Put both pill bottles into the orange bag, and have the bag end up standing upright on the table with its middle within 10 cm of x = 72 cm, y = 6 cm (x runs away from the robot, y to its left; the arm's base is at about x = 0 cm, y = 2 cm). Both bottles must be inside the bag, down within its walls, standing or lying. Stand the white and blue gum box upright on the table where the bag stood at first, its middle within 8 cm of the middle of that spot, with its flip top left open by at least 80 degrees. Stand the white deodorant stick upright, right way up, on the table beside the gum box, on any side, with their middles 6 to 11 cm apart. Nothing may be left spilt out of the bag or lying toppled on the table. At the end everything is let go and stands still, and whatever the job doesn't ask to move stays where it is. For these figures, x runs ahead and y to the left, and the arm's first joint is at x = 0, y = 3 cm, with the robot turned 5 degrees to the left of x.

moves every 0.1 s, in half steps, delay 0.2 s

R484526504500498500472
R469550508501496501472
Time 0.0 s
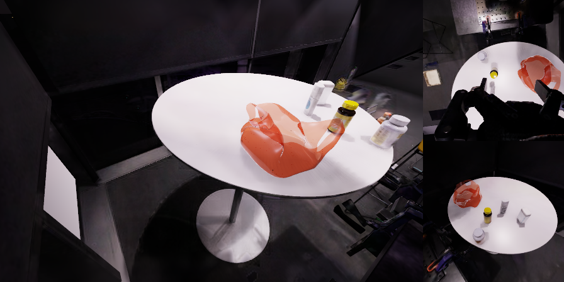C538 R610476348508599492408504460088e655411246

R469548508501496501474
R460560511501496501485
R453566512503496503495
R448574512503494506500
R442580512503494506500
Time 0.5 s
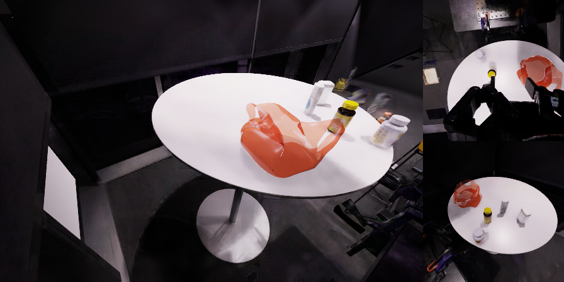C538 R607484350508599492410504457060e654411248

R442582512503494506500
R442582512501494504500
R442582512500494506500
R439582512501494507500
R441582514501494507500
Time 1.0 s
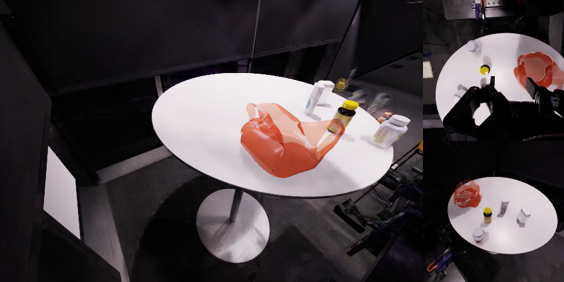C538 R597499352508600494412504452061e651410253

R441582514503492506500
R441582514503490506500
R441580514501490507500
R441582514501490507500
R441582514501488507500
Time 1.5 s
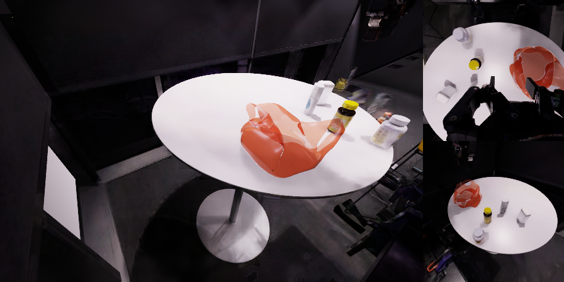C538 R588514355506600496415503447061e645410261

R442582512501488507500
R441582514501488507500
R442582515501488507500
R442580515501490507500
R442580515501490507500
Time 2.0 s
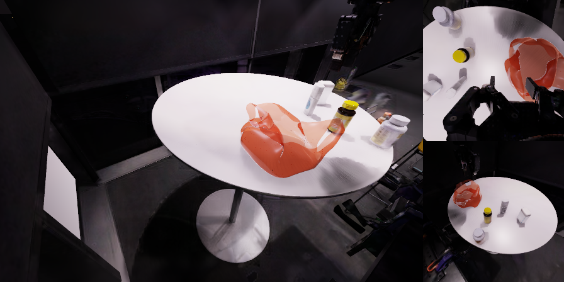C538 R578530357505600498419503442061e638412271

R442578518500490506500
R445572518500490506500
R456548518500492506500
R460540520500494506500
R465532518501494504500
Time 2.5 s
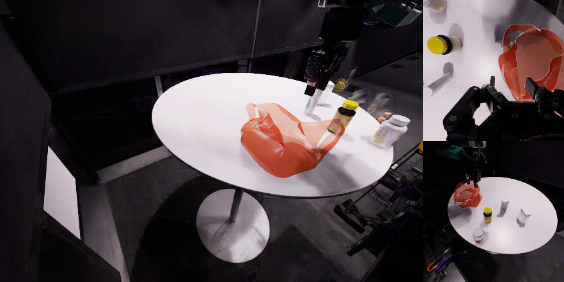C538 R569545358502600499422502438061e631415280

R466528517500494503500
R467526515500494503500
R473522515500494503500
R476520515500494503500
R477516514
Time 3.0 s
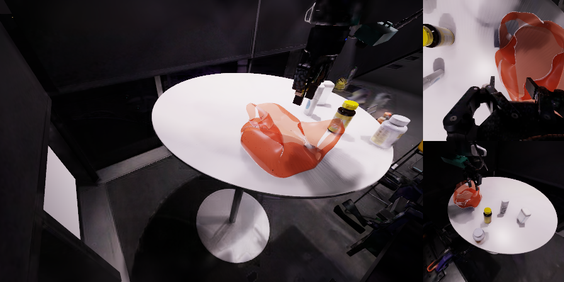C538 R565551359502600499423501436061e626418286

R477516514
R479514513
R479514513
R483510511
R486506511
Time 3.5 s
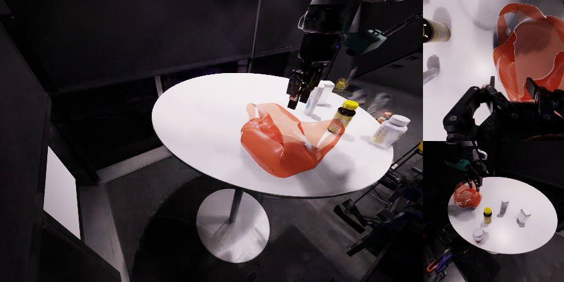C538 R563555360501600499424500436061e624420288

R487502510
R489498511
R490498510
R491498508
R494500506
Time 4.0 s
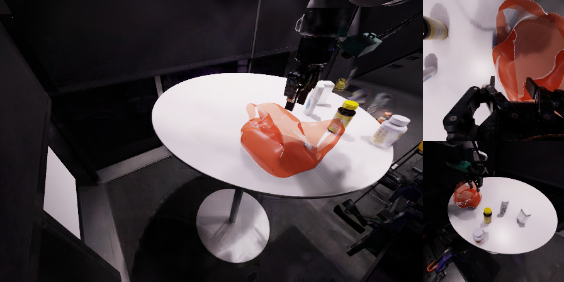C538 R562556361501600499424500435061e623420289

hold
hold
hold
hold
hold
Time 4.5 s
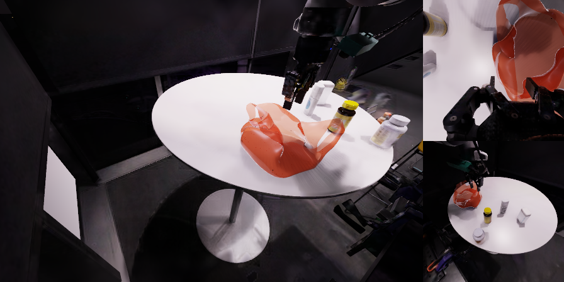C538 R561556362500600499425500434061e623421290

R501524501
R501550501
R500572503
R501582501
R501564501
R514536511501500499460
R524512521503500500460
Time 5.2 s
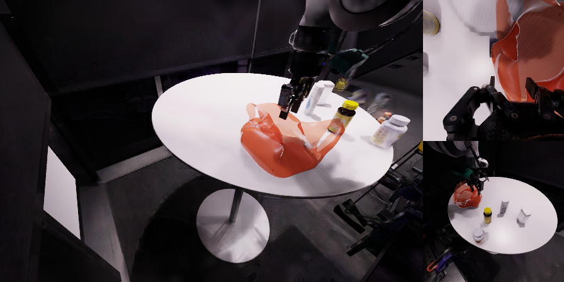C538 R560565362500600499424499435061e620424294

R527498524503500500460
R531494526501500499460
R531494520501500499462
R528496517501498499471
R525496514501498499481
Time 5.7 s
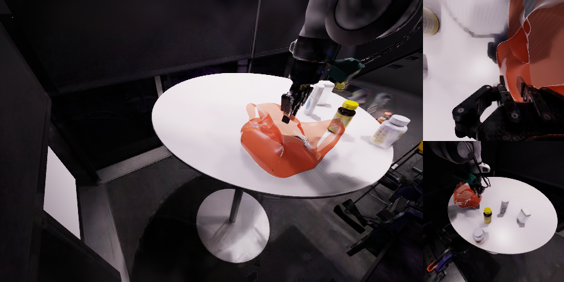C538 R563569364499600499424499435024e619426297

R523496511501500499491
R523496511501500499494
R524496513501500499494
R524496513501500499494
R520496509
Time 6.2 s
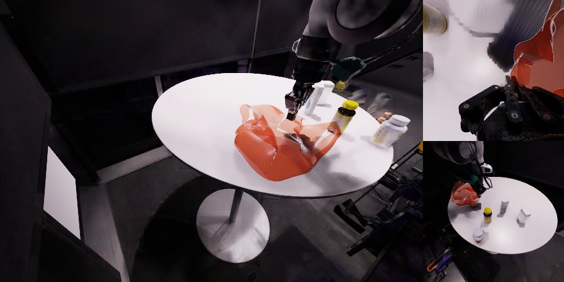C538 R566569367499600499425499434007e621426298

R516496504
R513496501
R510496501
R510496501
R510496501
R508496500
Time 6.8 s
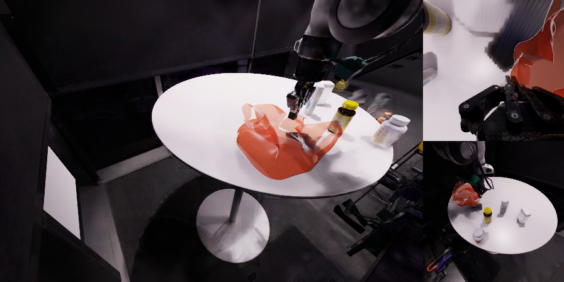C538 R567569368499600499425499434007e621426299

R506496497
R504496496
R503496494
R503496494
R501498496
R501498496
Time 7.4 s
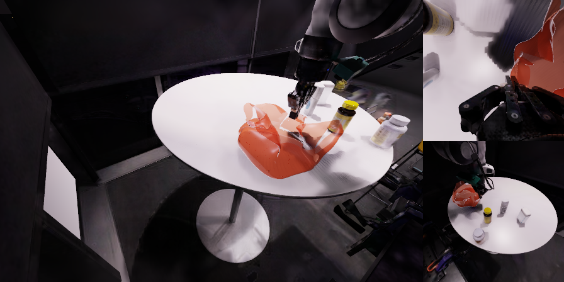C538 R568569368499600499424499434006e621426298

hold
hold
hold
hold
hold
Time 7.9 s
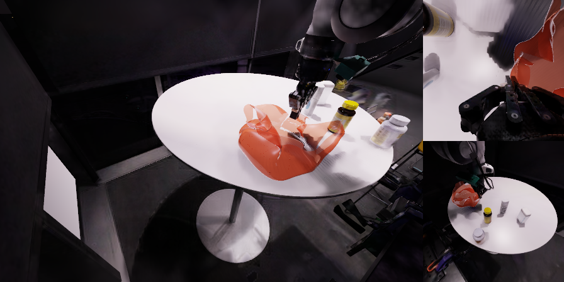C538 R569568368500600500425499434006e621425298

R501476510
R503452517
R510438541499512499494
R517432559497524497494
R519446579496530499494
R521462589496532499494
R518478592494532500494
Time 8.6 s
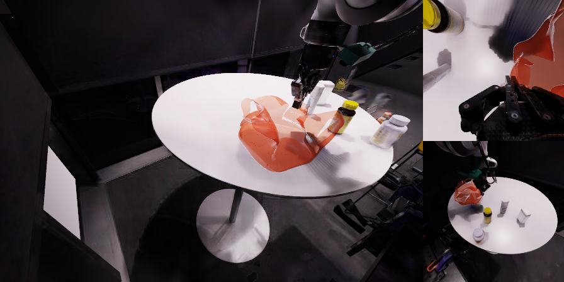C538 R570560374500600502422501438006e623423296

R514492596493534501494
R511504599493538501494
R505512593490538501494
R502522593490536501494
R501528595491532503494
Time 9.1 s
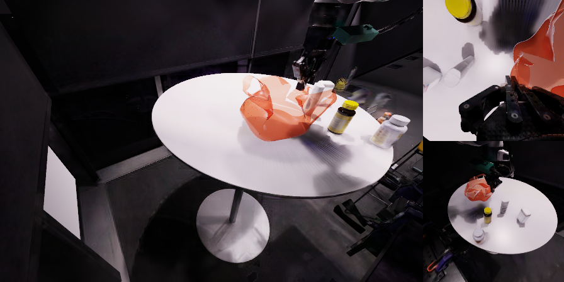C538 R577553391501600504412503453006e625425300

R502534599491530503494
R504540600490530504494
R504542598490528504494
R501542586491524506494
R495548569493520504494
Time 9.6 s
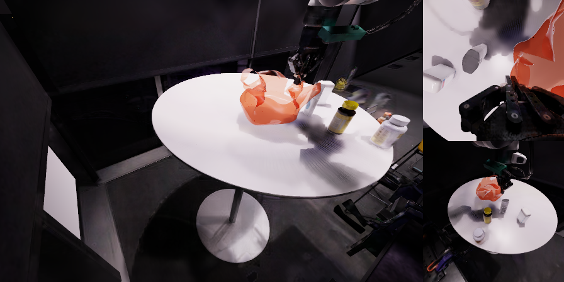C538 R582555407502600504405503469006e623432309

R490550552491516506494
R486550540490514504494
R486546531490514504494
R487538524491512506495
R487534518493510504495
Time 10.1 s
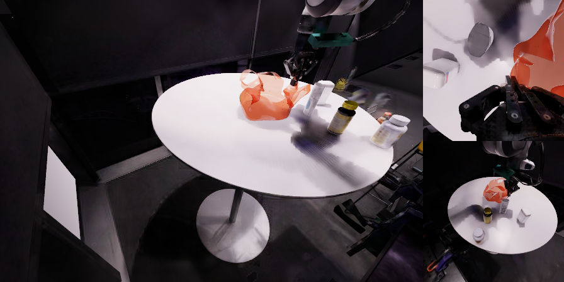C538 R584560418502600503403503476006e621440316

R487534513493508504495
R487534510493508504495
R487536507491508506495
R487538507493506504495
R487534507494506506495
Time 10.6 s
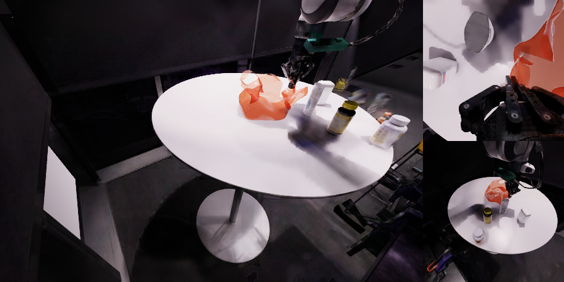C538 R584564420502600503402503478006e620444319

R487528507494506506540
R486522508494506506540
R486518508494506506540
R486518508494506506540
R487520507494506506540
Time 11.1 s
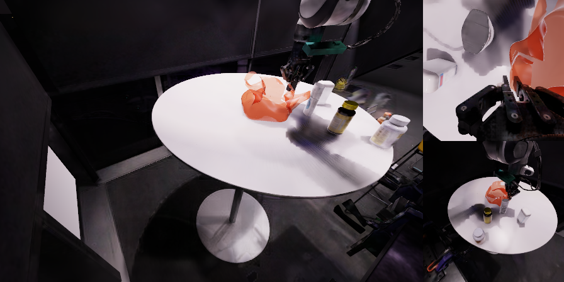C538 R584566420503600502402503478021e620445320

R490518504494506506540
R493514501496504504540
R494506500497502503534
R494498497499500501525
R496494496499500501516
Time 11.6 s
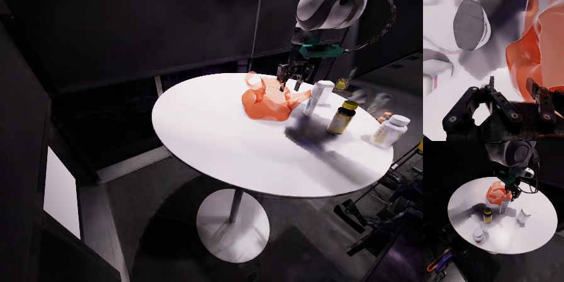C538 R583569421501600501402501481067e620448322

R497494497499500501507
R500496497
R503498497
R503500497
R501500496
